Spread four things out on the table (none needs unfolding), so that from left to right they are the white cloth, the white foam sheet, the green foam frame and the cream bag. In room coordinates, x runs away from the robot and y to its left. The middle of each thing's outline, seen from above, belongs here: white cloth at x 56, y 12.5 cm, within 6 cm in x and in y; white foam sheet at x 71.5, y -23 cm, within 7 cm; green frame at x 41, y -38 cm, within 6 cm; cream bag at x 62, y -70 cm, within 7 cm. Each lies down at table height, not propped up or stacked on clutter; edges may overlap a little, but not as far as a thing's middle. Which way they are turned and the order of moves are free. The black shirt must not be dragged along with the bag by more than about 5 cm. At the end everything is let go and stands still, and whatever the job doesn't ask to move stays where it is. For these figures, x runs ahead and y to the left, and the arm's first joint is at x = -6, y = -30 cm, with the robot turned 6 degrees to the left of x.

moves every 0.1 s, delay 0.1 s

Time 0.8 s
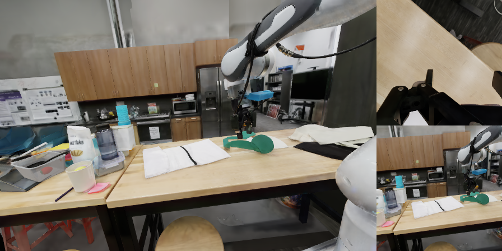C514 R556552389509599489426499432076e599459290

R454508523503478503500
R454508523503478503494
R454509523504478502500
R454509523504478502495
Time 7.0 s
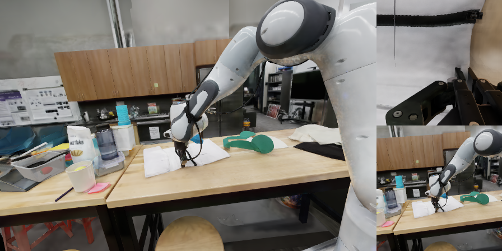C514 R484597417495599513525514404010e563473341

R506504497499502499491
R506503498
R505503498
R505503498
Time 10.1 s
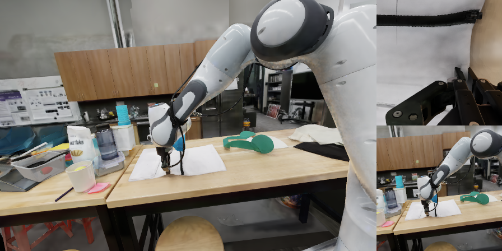C514 R466596401499599513501513401010e555475337

R478493499500503499491
R481494501
R482494502
R482495501
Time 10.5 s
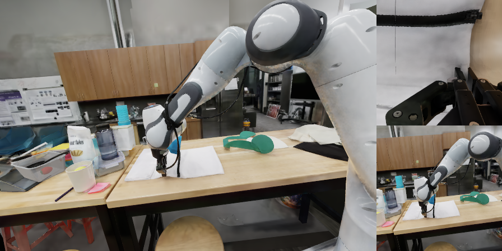C514 R461597399500599513497513401010e552477337

R483495500
R483496499
R483497499
R484497499
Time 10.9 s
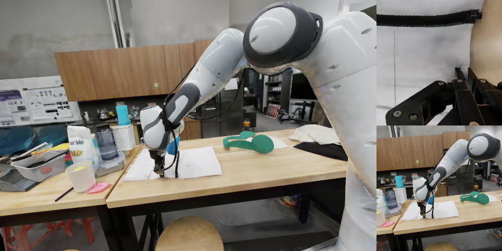C514 R459597398500599513496513401010e551478338

R486497500
R488497501
R490496502
R491496502
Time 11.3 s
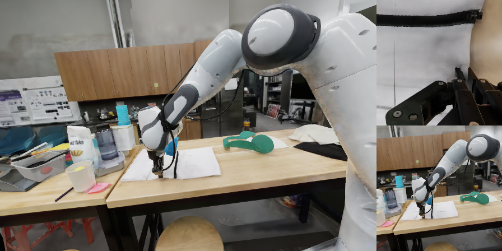C514 R458597397500599513496513401010e550478338

R492496502
R494497501
R496497501
R499498501
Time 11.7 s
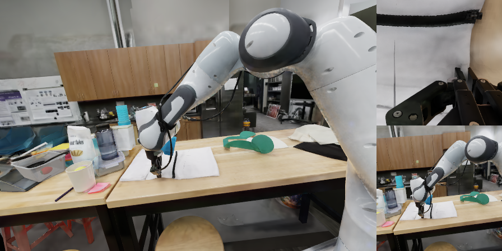C514 R456597398501599513497513401010e549480338

R500498500
R501498500
R501498499
R501498499
R502498499
R502498499
R502498500
R502498500
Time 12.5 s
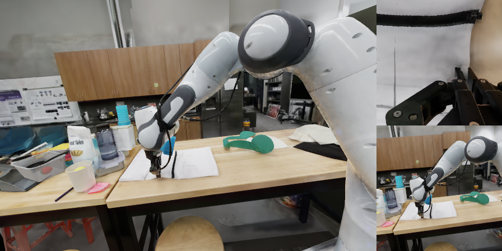C514 R455597398501599513497513401010e549480338

R502499500
R502499500500500500514
R502499500501500500512
R502499500501500500512
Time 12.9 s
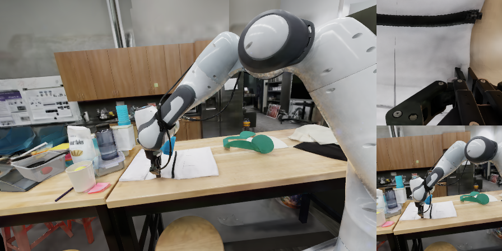C514 R455597398501599513497513401014e549480338

R502499499
R502499499
R502499499
R502499499
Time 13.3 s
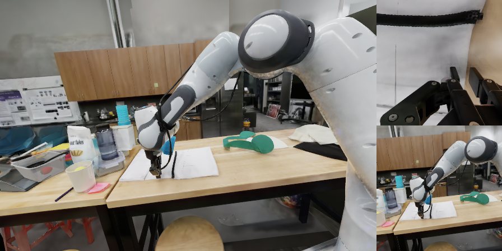C514 R455597398501599513498513401022e549480338

R502499499
hold
hold
hold
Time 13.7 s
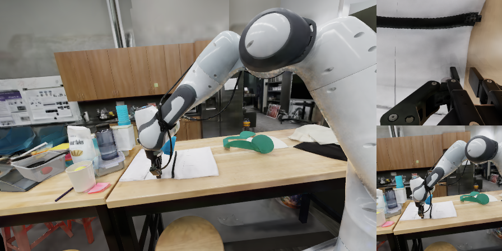C514 R456596398501599513497513401022e549479338

R499481501
R498463501
R507444503
R516431503
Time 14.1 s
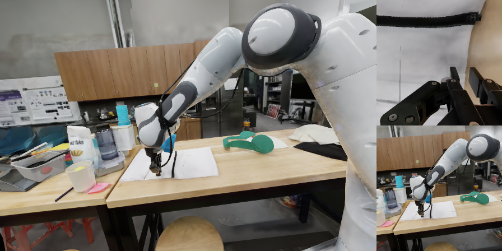C514 R456592398500599515497515401022e551477337

R528438504498500500508
R536451505497499500508
R543467505496498500510
R545478505496498499500
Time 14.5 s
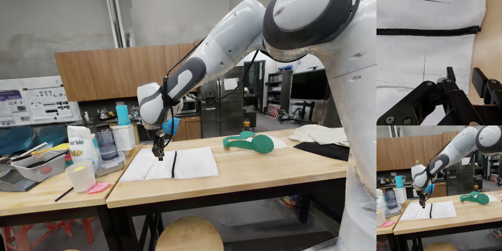C514 R463573402500598517495517402030e559470332

R545483504496498499509
R544483503496498500505
R544483504496497500508
R545483505496497500505
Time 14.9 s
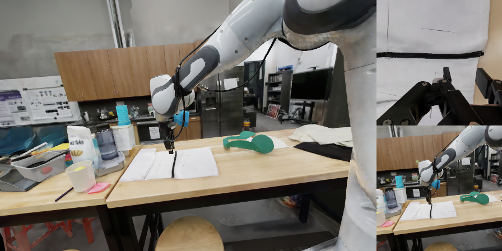C514 R476567405501599517494517402040e567466328

R546485506496498500505
R546487506497498501500
R546490506497498501500
R546491506497497501500
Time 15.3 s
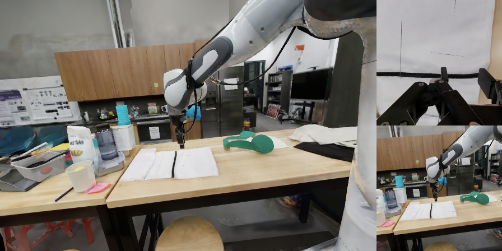C514 R490563409502599516494516402045e574462323

R545493507497497501500
R544495508497497502500
R543496509498497502500
R542497510498497503500
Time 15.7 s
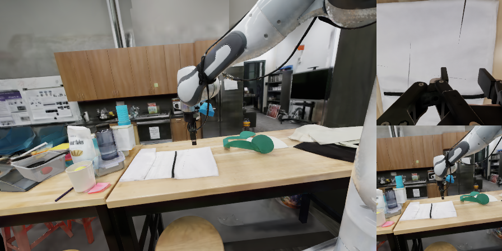C514 R505562412503599515494515401045e581460319

R541498510499497503500
R540498511499497503500
R540498512499497503500
R539497513499497504500
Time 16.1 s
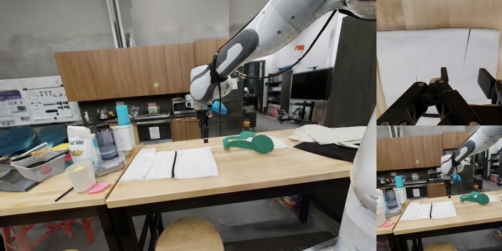C514 R519562415504599514494515401045e586459316

R539497514499498504500
R539497514500498504500
R539497514500497504500
R538497514500497504500
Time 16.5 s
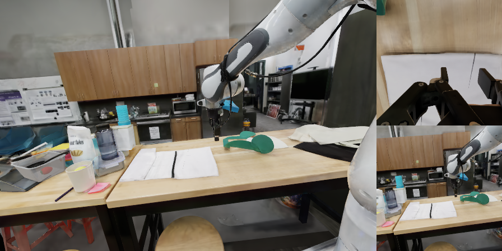C514 R534562419504599514493514401045e589458313

R538497515500497504500
R539497516500497503500
R539497516500497503500
R539497517500497503500
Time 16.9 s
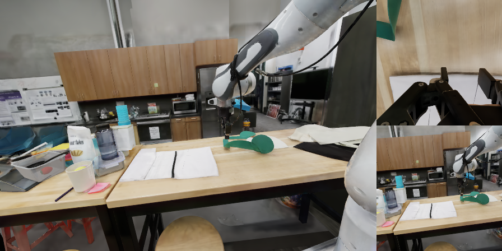C514 R548562423504599513493514401045e593458311

R539497517501497503500
R539497518501497503500
R540496518501497503500
R540496519501497503500
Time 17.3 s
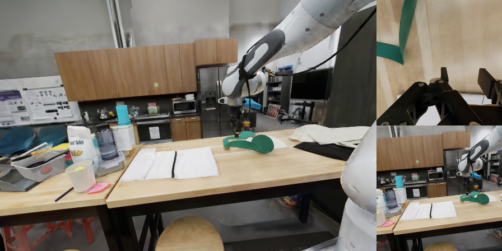C514 R561562426504599513492513401045e595458310

R540496519501498503500
R540496519501498503500
R540496520501497503500
R540496521501497503500
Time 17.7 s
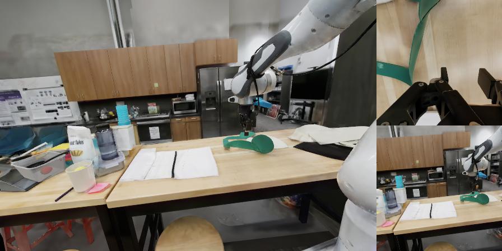C514 R575562429504599513492513401045e597458310

R541495523501497503500
R541495525501498503500
R541495527501498502500
R542496529501498502500
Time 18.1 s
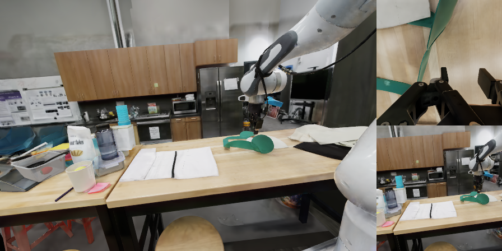C514 R589562432502599513491513401045e598458310

R542498530501497501500
R543499531501497501500
R544499531
R545499532
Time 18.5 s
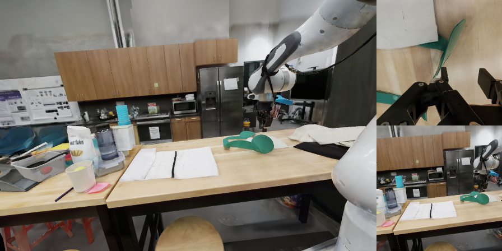C514 R602561435502599513491513401045e599458313

R546499533
R546499533
R533499529
R530499527
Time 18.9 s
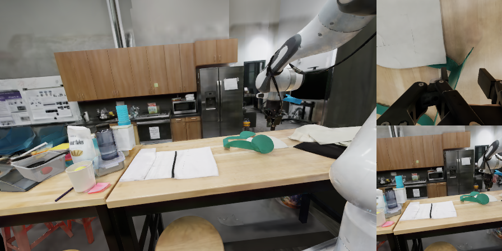C514 R616561439501599514491514401045e599459317

R527499526
R527499525
R521499522
R519499521
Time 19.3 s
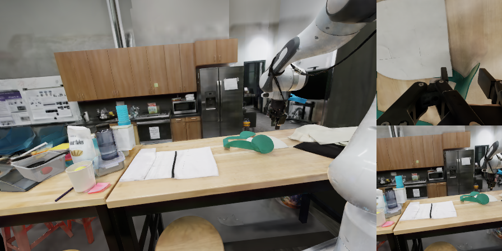C514 R624562442501599514491514401045e599460321

R516498520
R515498519
R514498518
R513498517
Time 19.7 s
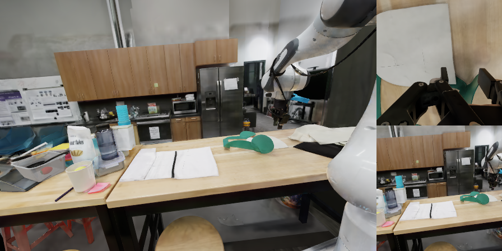C514 R628562444502599515491515401045e599460323

R512498517
R512498516
R512498516
R509498515
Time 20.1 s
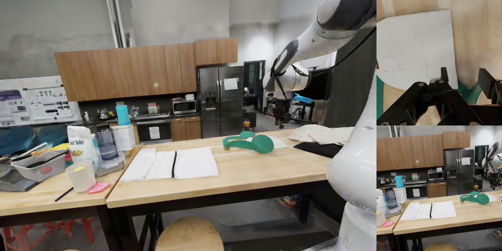C514 R631562445502599515491515402045e599461325

R506498514
R503498513
R502498513
R503497512
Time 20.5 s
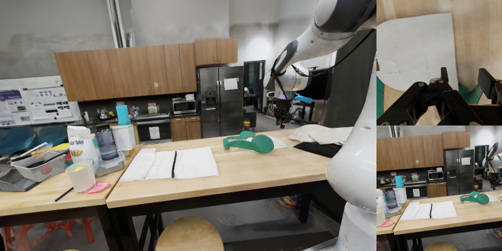C514 R632562446501599514492514401045e599461327

R503497510
R502497507
R501498503
hold
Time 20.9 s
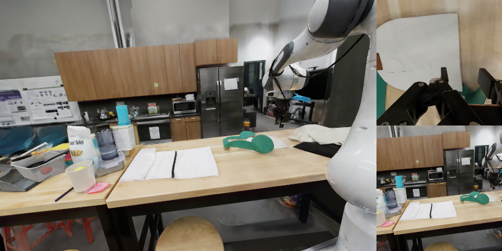C514 R633562449501599514494514401045e598462330

R500499498
R499499497
R499499498
R498499498
R498499498
R498499498
R498499498
R498499498
R497513498
R496528499500497501500
R495541500500496500500
R496549504501494499500
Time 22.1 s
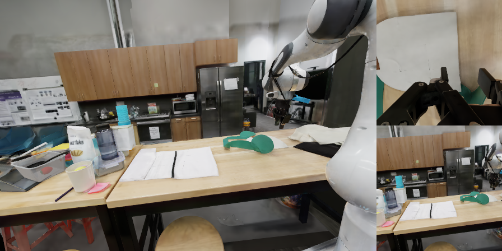C514 R632564448499599513495513401045e598463331

R497553507502494498500
R497555509502494498500
R498554509502494498500
R499550509502494498500
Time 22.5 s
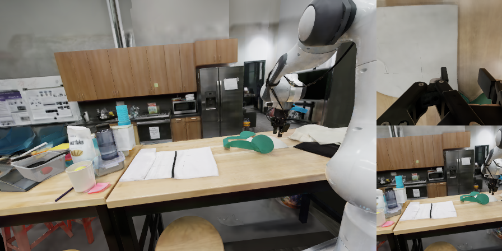C514 R630578447498599513500513401045e596464336

R501539508502495498500
R502533507502497498500
R503528507
R503525506
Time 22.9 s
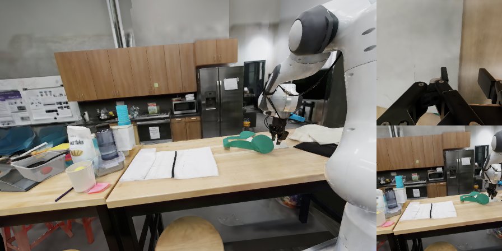C514 R629589448498599512504512401045e595467342

R503523506
R503521506
R503516506
R502514505
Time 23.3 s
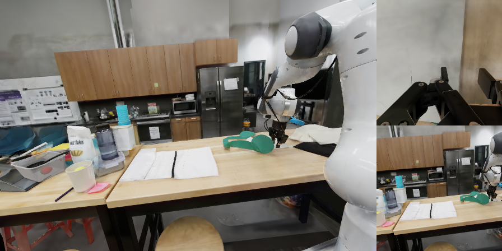C514 R629594448498599512505512401045e595469345

R502514505
R502515505
R502516505
R503516505
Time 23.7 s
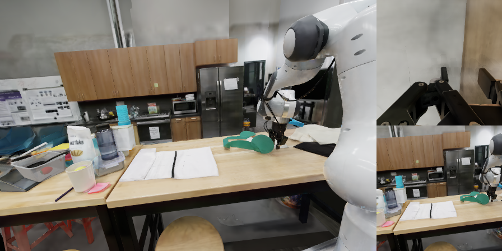C514 R629596448498599512505513401045e595470346

R503513505502500499460
R503510505502500499460
R503507505502499499460
R503507504501499499468
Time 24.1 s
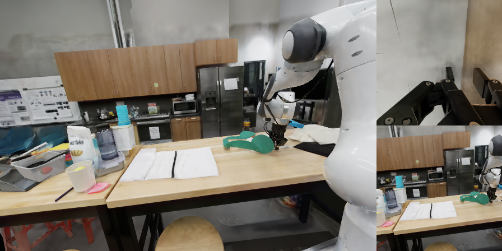C514 R629598449498599513504513401028e595470348

R502507503501499499477
R502508502500500499486
R502508501500500499491
R502507501500500499491
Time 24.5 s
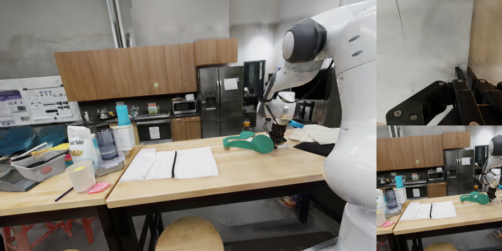C514 R630598449498599514505514401009e595471348

R502507501500500499492
R502507501
R502507501
R502507501
R502507501
R502507501
R502507501
R502507500
R502507500
R502507500
R502507500
R502507500
R502507500
R502507500
R502507500
R502507500
R502507500
R502507500
R502494502
R502482503
R501460510
R501439517
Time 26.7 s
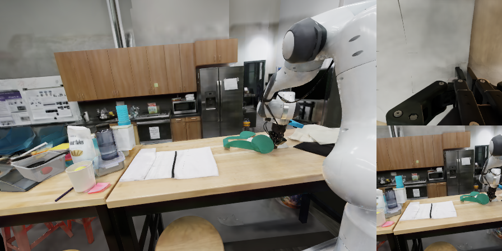C514 R630597450498599514506515401009e595470347

R500421521
R500412522
R500411523
R500415524498503499492
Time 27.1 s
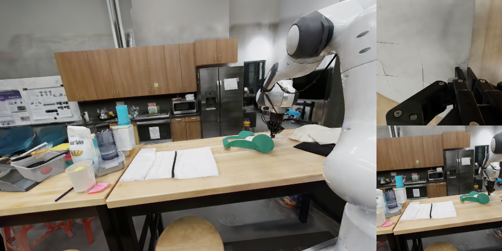C514 R629579458497599516507516402009e596469344

R500420528497503498492
R501424531497503498492
R499427536497503498492
R498431540497503497492
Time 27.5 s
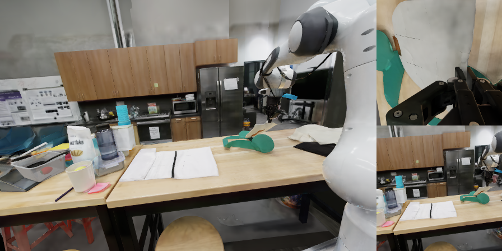C514 R628556467496599517508517402009e596468343

R489443539497505497492
R480453537497507498492
R470467531498510499492
R464475525499512500492
